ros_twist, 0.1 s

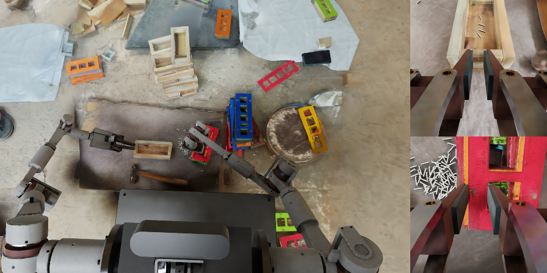R 479 22 64, 21 -4 -98, -24 -97 -1, 22. L 490 341 46, -1 -80 -59, -100 1 0, 12. Camera 36 -44 1443, 35 2 -94, 4 -100 -1

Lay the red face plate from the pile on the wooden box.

right_twist: {linear: {x: 0.001, y: -0.002, z: 0.037}, angular: {x: 0.00, y: 0.00, z: 0.00}}
right_gripper: {position: 0.012}
left_twist: {linear: {x: 0.000, y: 0.000, z: 0.000}, angular: {x: 0.00, y: 0.00, z: 0.00}}
left_gripper: {position: 0.013}
